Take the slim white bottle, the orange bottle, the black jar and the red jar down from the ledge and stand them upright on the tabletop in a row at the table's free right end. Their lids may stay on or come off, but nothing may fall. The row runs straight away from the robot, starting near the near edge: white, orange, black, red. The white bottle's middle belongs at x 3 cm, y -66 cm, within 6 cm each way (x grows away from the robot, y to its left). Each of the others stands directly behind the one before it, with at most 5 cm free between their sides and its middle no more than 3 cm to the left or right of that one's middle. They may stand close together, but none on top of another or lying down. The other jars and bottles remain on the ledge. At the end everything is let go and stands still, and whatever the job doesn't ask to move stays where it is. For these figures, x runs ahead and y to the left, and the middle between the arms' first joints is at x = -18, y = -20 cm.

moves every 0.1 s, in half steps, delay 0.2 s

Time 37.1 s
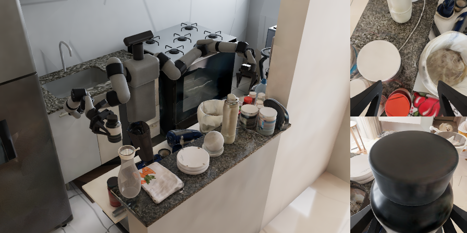C534 R433731553578534448445500417064e367756643 L596740667470579446413501549067e541715750

R483532498499506499490 L518522522510500498500
R482544499496504502490 L525520526511498494500
R473566500499506501490 L534526534513496495500
R482552502e514528529 L517522520508500500500
R486544503499504501490e520532526 L508516512506500500500
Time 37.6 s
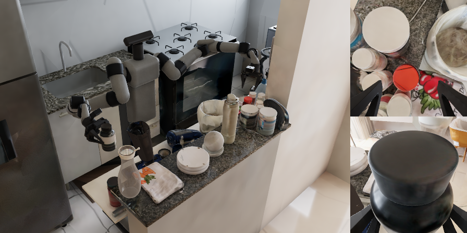C534 R427744551575534443440500420064e369762651 L604745675476585452411501546067e541715749

R482546499 L508510510506502497500
R475564501499504499490 L510510512506502497500
R482546502 L506510508
R480546501500506500490e522526526 L499508504
R480554498499506501490e528532528 L496506502
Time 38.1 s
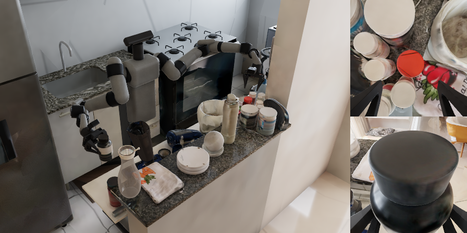C534 R423756552574534442438501421064e371767659 L607747678478586454411502545067e541715749

R477564501 L497506500
R486536501 L496506499
R484542499497504500490e524522522 L496504499
R483558501497506500490e531528525 L497504500e501488501
R485570502 Le501486501
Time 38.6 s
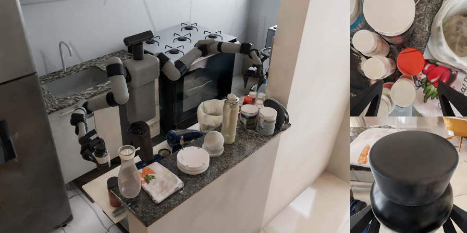C534 R417769552571535439435500424064e375772666 L607747678478587455411501545067e541715749

R489564501499504501490 L500488494
R494568497e529524516 L504482493
R499566499e537528512
R500536497 L500504500
R505522494
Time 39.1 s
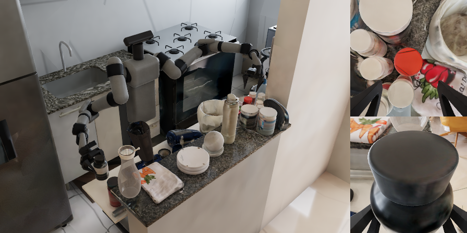C534 R415789552570536438433502426064e380777671 L607748678477587456411500546067e541714749

R511522494
R511528497e534522501
R505522494e538524502
R507512495
R508508497
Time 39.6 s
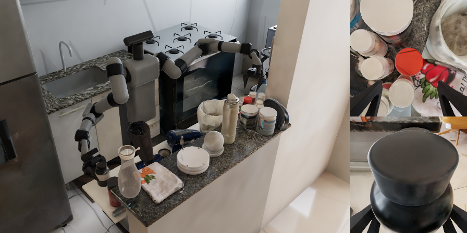C534 R416796552569535437432501427064e385780672 L607748678477587456411500546067e542713749

R506508497
R507508495e527514500
R508510497e533516500
R510506495
R507504498
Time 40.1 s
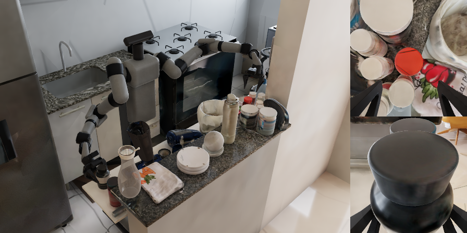C534 R417800551569535437432501426064e390783672 L607748678477587456411500546067e542713749

R504500498
R504496498e513506501
R504496498e513506501
R503494497
R503496497
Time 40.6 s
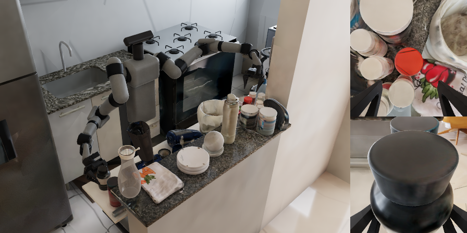C534 R417801552569535437432501426064e392784672 L607748678477587456411500546067e542713749

R503496497
R503496497
hold
hold
hold
hold
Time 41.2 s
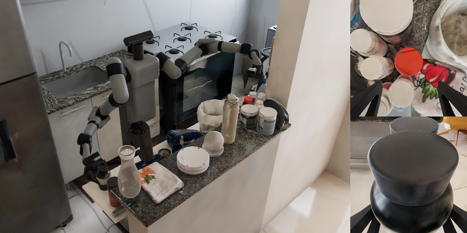C534 R417800551569535437432500426064e393784671 L607748678477587456411500546067e542713749

R503506497 L498510496
R505512494 L495518490
R508522491 L489532482
R504528490e522510493 L488544478
R504528490e527512492 L486554477
R508524491 L486554477
R507524495 L488538481
